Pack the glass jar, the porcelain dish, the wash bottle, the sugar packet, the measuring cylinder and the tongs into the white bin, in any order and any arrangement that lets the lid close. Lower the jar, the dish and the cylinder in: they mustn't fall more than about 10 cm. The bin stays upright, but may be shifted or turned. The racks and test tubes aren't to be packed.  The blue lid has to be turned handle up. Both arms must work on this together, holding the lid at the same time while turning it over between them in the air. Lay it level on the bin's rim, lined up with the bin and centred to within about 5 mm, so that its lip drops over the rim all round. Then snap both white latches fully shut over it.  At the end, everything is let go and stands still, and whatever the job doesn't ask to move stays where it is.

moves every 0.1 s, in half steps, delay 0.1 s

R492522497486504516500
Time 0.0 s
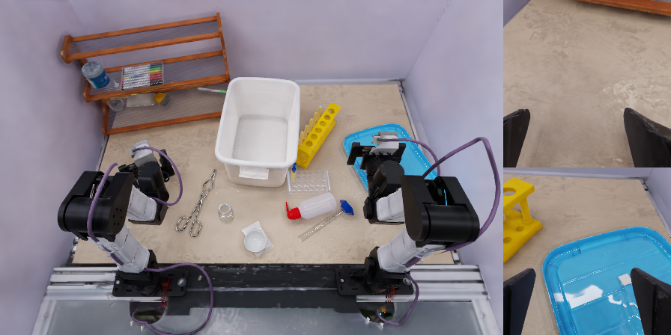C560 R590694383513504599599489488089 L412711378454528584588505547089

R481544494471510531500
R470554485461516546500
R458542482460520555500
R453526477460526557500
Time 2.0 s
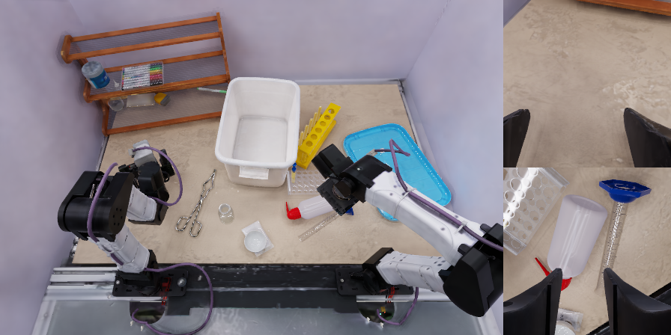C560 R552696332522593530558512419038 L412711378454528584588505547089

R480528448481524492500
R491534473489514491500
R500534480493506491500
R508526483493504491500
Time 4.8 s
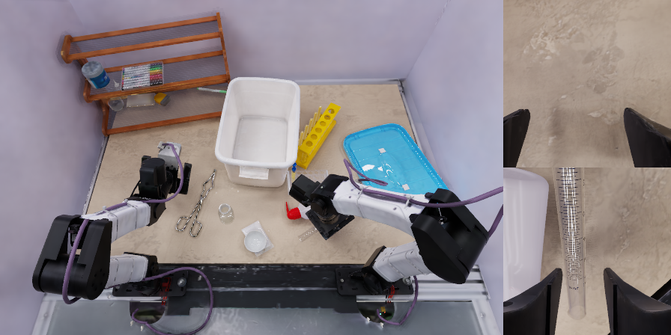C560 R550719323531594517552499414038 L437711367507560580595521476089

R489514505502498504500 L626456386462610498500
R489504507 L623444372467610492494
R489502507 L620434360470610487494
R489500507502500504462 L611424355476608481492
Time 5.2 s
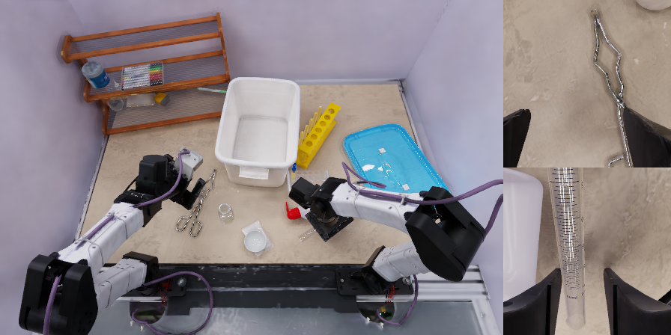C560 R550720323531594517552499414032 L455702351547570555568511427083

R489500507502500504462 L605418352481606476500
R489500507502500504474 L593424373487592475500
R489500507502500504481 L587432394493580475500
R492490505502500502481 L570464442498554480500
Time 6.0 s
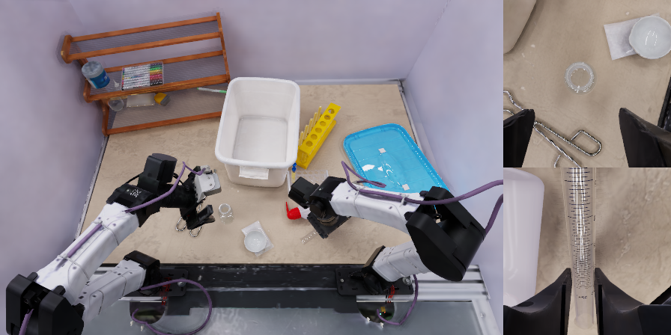C560 R550715323531594517552498415019 L472696334573566520526500403080

R512346501498494502490 L514504497500506496500
R489334531509488511490 L512494497502504496500
R472336555516480518490 L510494497
R451346582527474525490 L510494497
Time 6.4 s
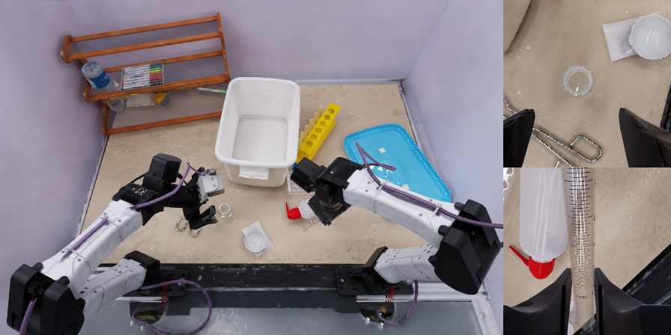C560 R546694329523594524554509416019 L473696334573566519525500403080

R433352604535468530490 L510494497
R424360619539464530490 L508494497
R419368627541462528490 L508494497
R408390639541460522490 L506496497
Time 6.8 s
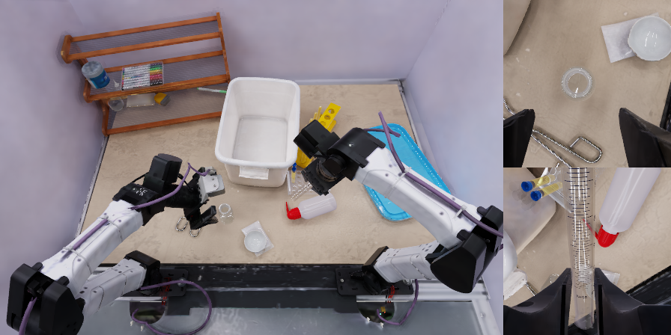C560 R536673346507590543561530426019 L473696334573565519525500403080

R399406648540458520490 L504496498
R392440655536456514490 L504496498
R390464657533454508490
R398490640527454505490
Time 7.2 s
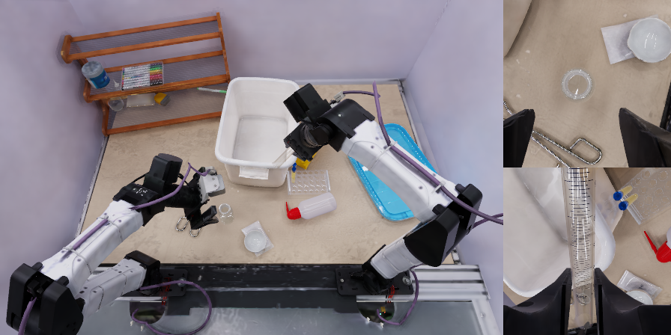C560 R523667366495584554570541441019 L474696334574565519524500403080

R408502621522456502490
R431502588516464502490
R447496566513474505490
R467478544513482507490
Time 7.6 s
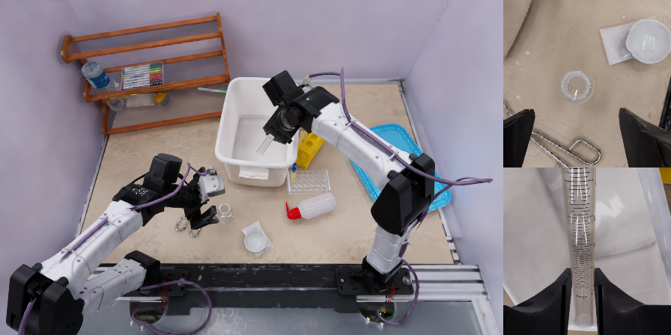C560 R513675380491584553580538454019 L474695334574564518524500403080

R477466533513488509490
R483458526515490510490
R484458524513492513490
R486460524513494513490
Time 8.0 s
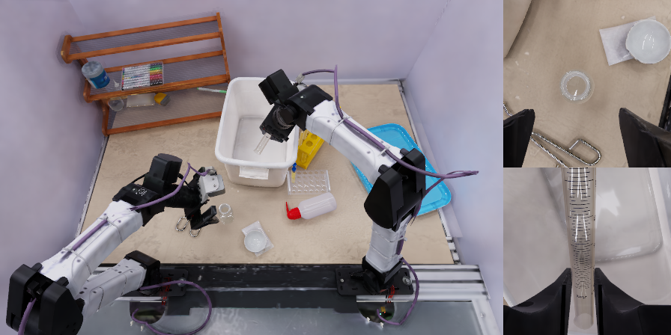C560 R512676381490584553581538455019 L474695334574564518524500403080

R486460522513494511490
R486462520511494511490
R490468515509496509490
R495480509507498505490
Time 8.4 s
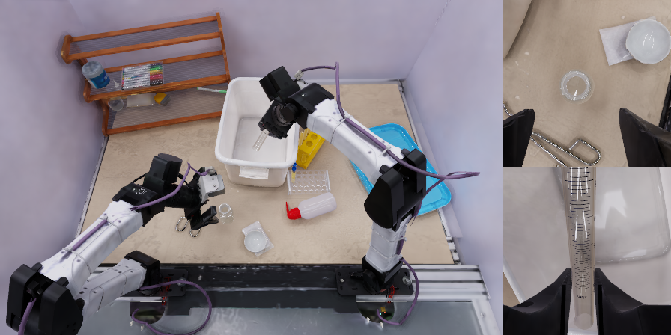C560 R510672383485581557581543459019 L474695334574564518524500403080

R500492500
R502496496
R504498496
R504498496
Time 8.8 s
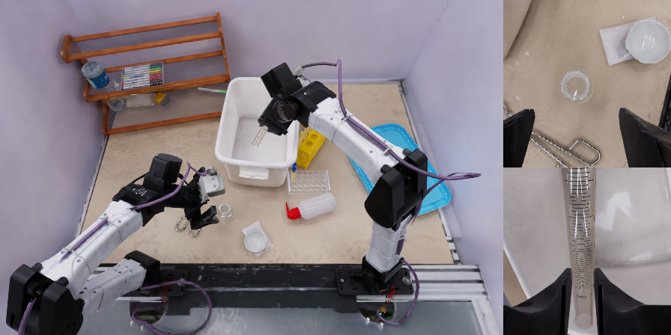C560 R510671384484580558580544460019 L474695334574564518524500403080

R504498496
R504498496
R504500496
R504500496
R502502496
R502506496
R502510496
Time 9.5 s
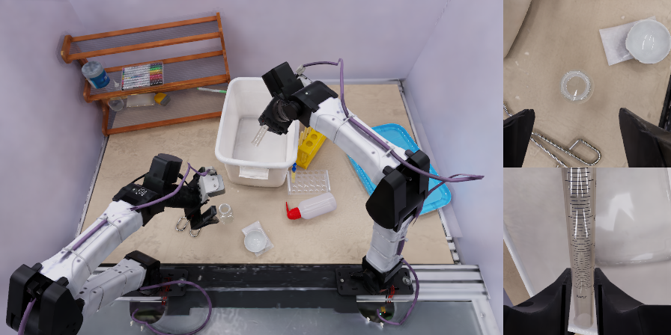C560 R510670384484580558580545460019 L474695334574564518524500403080

R502508498
R500504498
R500500500
hold
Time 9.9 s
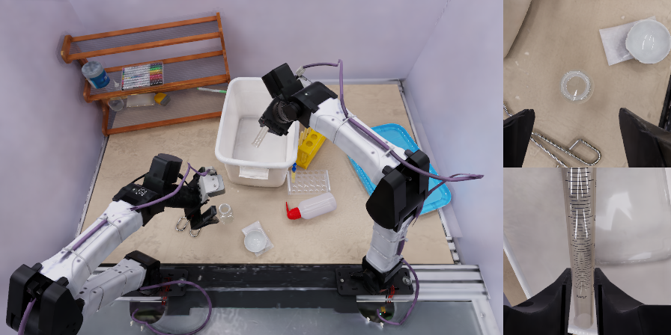C560 R511671384484580558580544460019 L474695334574564518524500403080

R479522510499484494490
R460544520501468488490
R441588533496454482490
R422626545492446481490
R417652547488446483490
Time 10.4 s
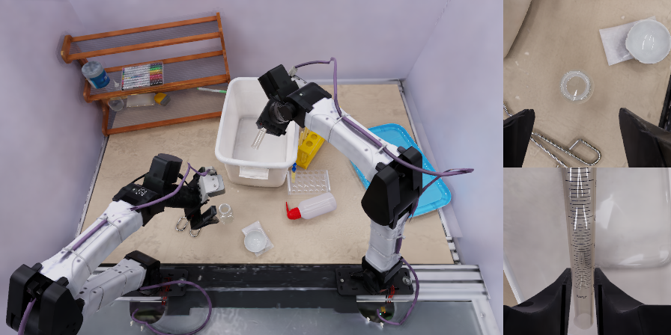C560 R507679387483582554588538471019 L474695334574564518524500403080

R420656543487450487490
R428646538489456493490 L501498508504500500500
R429636536492460497490 L502494514506498497500
R444620526492470499490 L513510527510496497500
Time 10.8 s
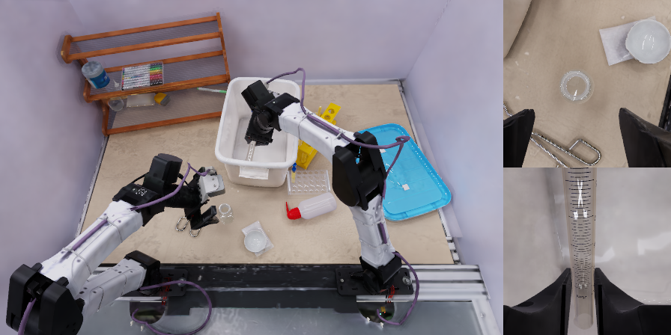C560 R498706392481589542595527486019 L474695334575564519524501403080

R458608517492480501490 L526528539512494497500
R474582505492488501490 L532550537508496497500
R484562500494492501490 L534562533506494499500
R484532504498494502490 L529560529506492499500
